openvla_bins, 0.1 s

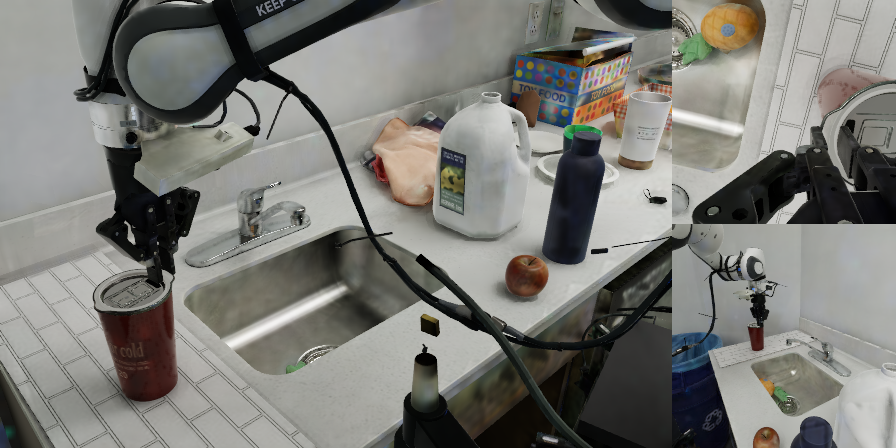R -212 54 735, 1 88 47, -57 39 -72, 16. Camera 550, 0 -88 -47

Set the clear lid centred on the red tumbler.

129 127 127 128 128 129 85
